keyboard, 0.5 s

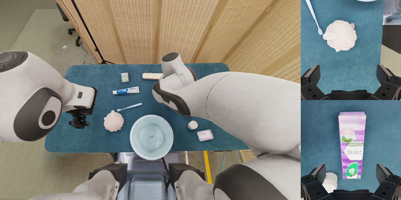R 174 669 285, 29 94 -17, 50 0 87, 76. L -267 494 143, -1 100 -2, -2 -2 -100, 85. Camera 803, 0 92 39, 100 0 0

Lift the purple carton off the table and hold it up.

R> d18 f52 s9
